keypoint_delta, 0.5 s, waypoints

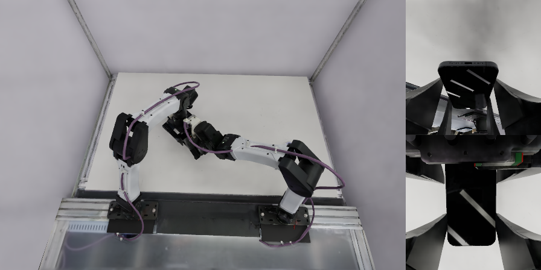R -24 856 434, -49 69 53, 73 0 68, 72. L -71 865 483, -1 100 1, 72 0 69, 79. Camera 949, 0 87 49, 100 0 0

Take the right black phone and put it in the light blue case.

R500500500487500488513500513 L501498501482499483518500517
